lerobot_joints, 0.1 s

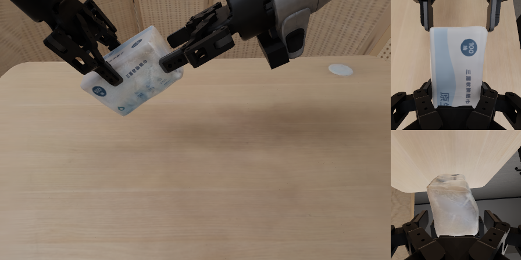R joints 9 -2 7 -144 81 118 3, 412 48 242, -5 89 -45, -100 -2 7, 85. L joints -4 -16 0 -151 -42 131 67, 411 136 220, 4 -51 -86, -100 -7 0, 62. Camera 96 -12 398, 68 5 -73, 4 -100 -3
{"right_j1.pos": 8.7, "right_j2.pos": -2.1, "right_j3.pos": 6.5, "right_j4.pos": -143.6, "right_j5.pos": 81.3, "right_j6.pos": 117.8, "right_j7.pos": 2.9, "right_grip.pos": 99, "left_j1.pos": -3.6, "left_j2.pos": -15.5, "left_j3.pos": 0.4, "left_j4.pos": -151.0, "left_j5.pos": -42.1, "left_j6.pos": 131.3, "left_j7.pos": 67.1, "left_grip.pos": 73}

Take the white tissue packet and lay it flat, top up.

{"right_j1.pos": 4.3, "right_j2.pos": -8.2, "right_j3.pos": 2.3, "right_j4.pos": -145.8, "right_j5.pos": 72.7, "right_j6.pos": 114.3, "right_j7.pos": 2.3, "right_grip.pos": 100, "left_j1.pos": 1.5, "left_j2.pos": -10.7, "left_j3.pos": 7.4, "left_j4.pos": -147.2, "left_j5.pos": -40.2, "left_j6.pos": 121.7, "left_j7.pos": 63.5, "left_grip.pos": 27}
